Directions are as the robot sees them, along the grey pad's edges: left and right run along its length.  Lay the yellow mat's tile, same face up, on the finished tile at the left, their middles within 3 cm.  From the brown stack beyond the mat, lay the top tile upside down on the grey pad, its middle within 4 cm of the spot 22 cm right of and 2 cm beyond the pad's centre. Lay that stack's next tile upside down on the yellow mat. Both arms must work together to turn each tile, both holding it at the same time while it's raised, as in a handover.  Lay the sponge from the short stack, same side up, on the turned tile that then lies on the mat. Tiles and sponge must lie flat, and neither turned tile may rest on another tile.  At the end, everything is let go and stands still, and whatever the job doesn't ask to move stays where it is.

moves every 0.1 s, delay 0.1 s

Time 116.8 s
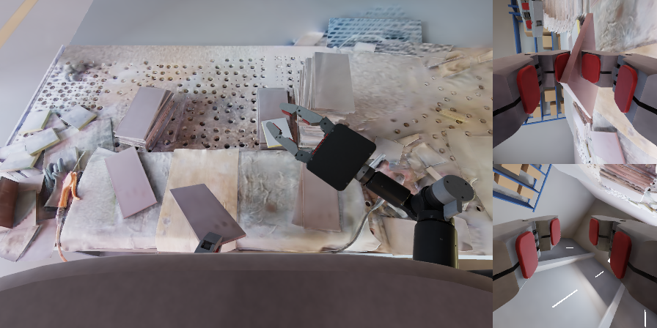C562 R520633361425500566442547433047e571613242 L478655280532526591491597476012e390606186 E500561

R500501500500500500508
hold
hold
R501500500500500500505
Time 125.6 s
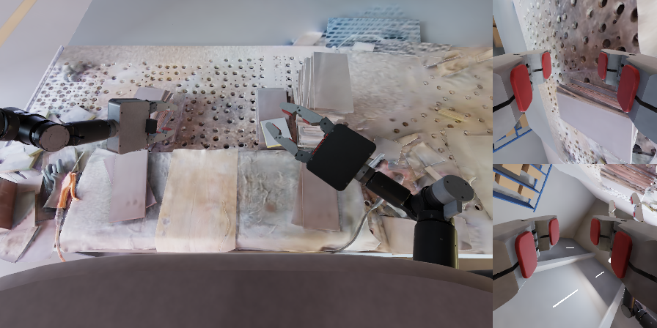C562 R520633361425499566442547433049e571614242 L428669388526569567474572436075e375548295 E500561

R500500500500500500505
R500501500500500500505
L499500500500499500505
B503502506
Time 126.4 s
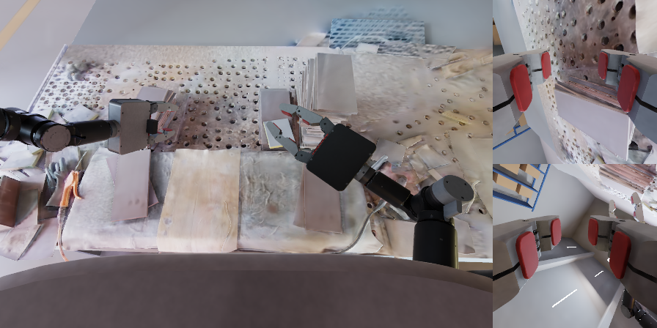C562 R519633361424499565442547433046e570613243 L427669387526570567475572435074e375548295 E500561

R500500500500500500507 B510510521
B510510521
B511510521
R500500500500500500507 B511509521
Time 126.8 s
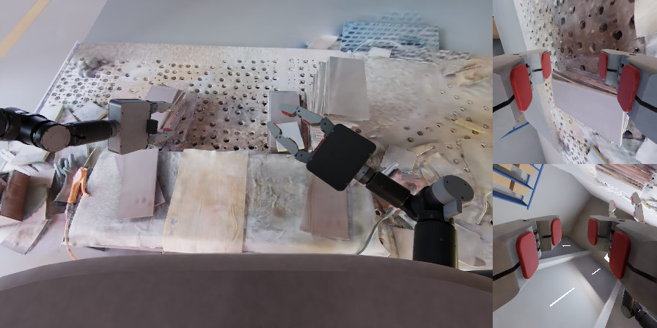C562 R516633358423499564443547432049e571613241 L424669383524570568476572435076e374547289 E500561

B511509521
B511509521
B510509521
R499500500500500500506 B510509521
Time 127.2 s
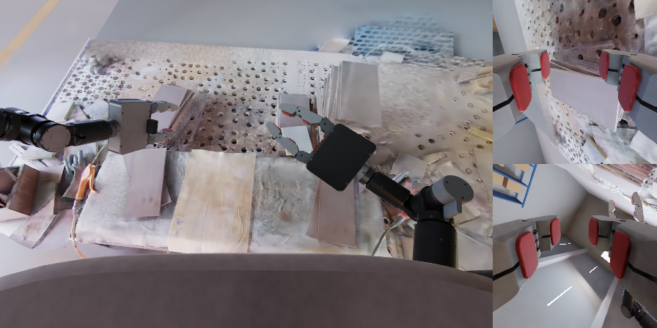C562 R517634361424499565442547433051e569614243 L426670387525570567475572435076e374548294 E500561

B510509521
B511509521
R500500500500500500508 B511510521
B511510521
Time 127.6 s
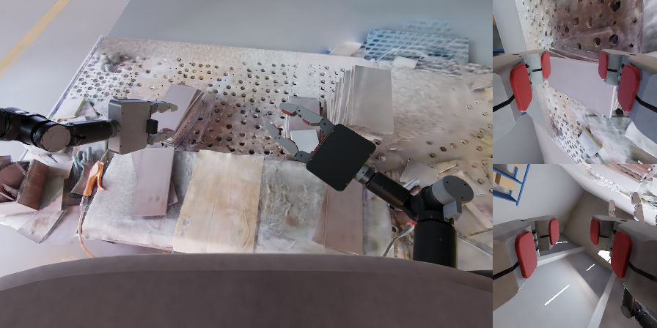C562 R517630362424499565442546433053e569610244 L426666389526570567475572435074e374545296 E500561

B511510520
B511509521
R500500501500500500507 B511509521
B508506515
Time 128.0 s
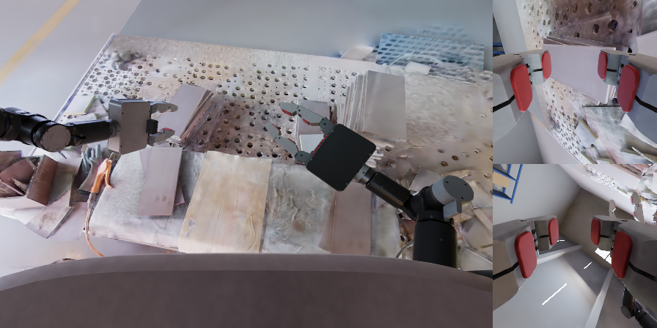C561 R519633362425499566442546433054e570614244 L428669389526570567474572435075e376548297 E500561

B505504509
hold
R500500500500500500506
hold
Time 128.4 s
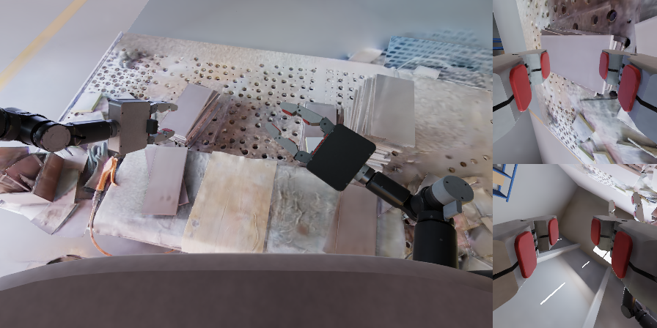C561 R520633362425499566441546434052e571614243 L429669389526570567474572435077e376548297 E500561

hold
R499500500500500500507
hold
hold
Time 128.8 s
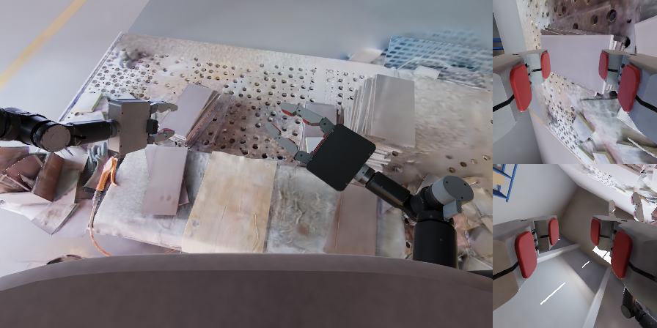C561 R520633362425499566441546434050e571614243 L429669389526570567474572435075e376548297 E500561

hold
R500500500500499500508
hold
hold
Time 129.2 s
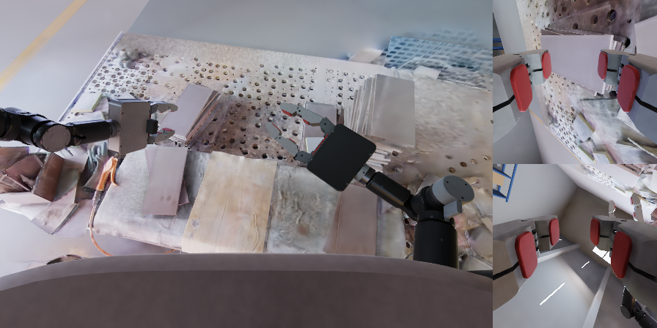C561 R520634362425500566442547434046e571614244 L429669389526570567474572435077e376548297 E500561

R500500500500500500506
hold
hold
hold
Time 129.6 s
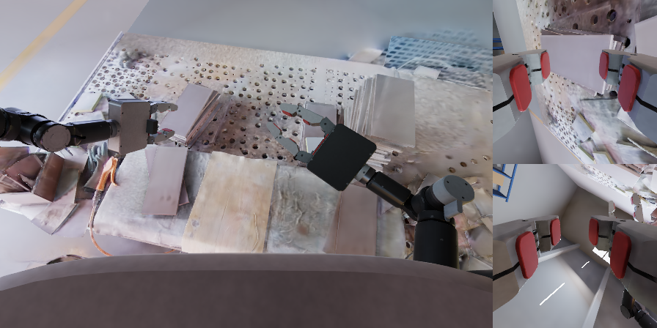C561 R520634362425500566442547434045e571614244 L429669389526570567474572435077e376548297 E500561

R500500500500500500507
hold
hold
R500500500500500500505
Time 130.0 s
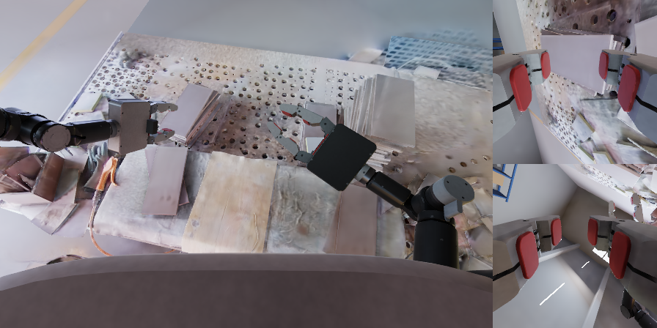C561 R520634362425500566442547434047e571614244 L429669389526570567474572435075e376548297 E500561

R499500500500500500505
hold
hold
R500500500500500500509
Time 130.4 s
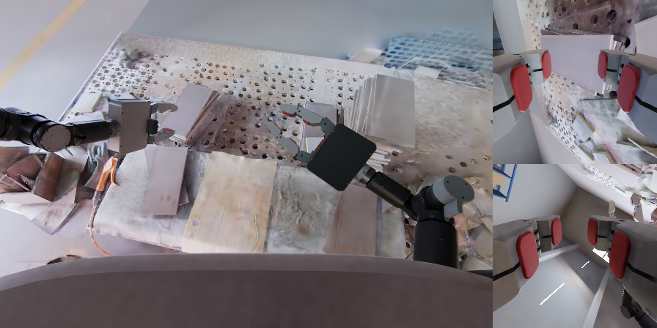C561 R520634362425500566442547434049e571614244 L429669389526570567474572435075e376548297 E500561

hold
hold
R500500500500500500506
hold
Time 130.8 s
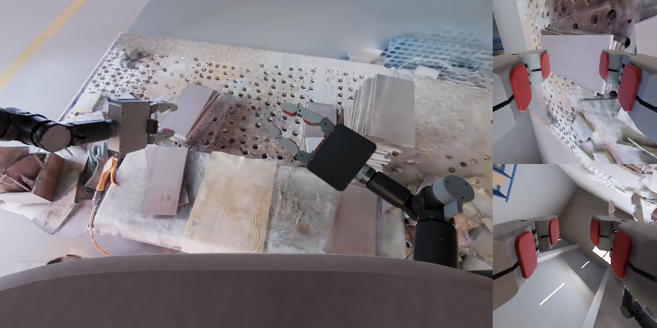C561 R520634362425500566442547434054e571614244 L429669389526570567474572435076e376548297 E500561

hold
L500507511500500500460
R499501500500500500507 L500513523500500500460
L502516529
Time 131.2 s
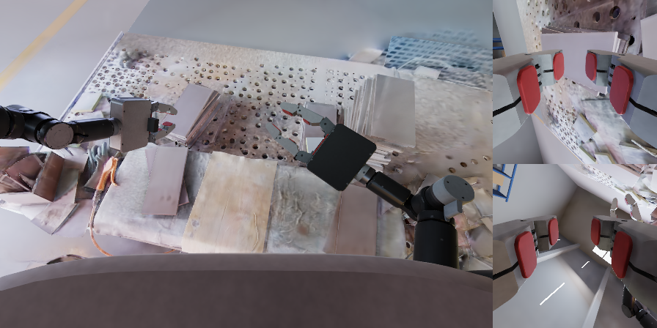C561 R520633362425500566442547434053e571614244 L429671393526569567474572436030e375553296 E500561

L502515534501499499505
L498515517499498498500
R500500500500500500505 L495514512500497498500
L500519514500499500507
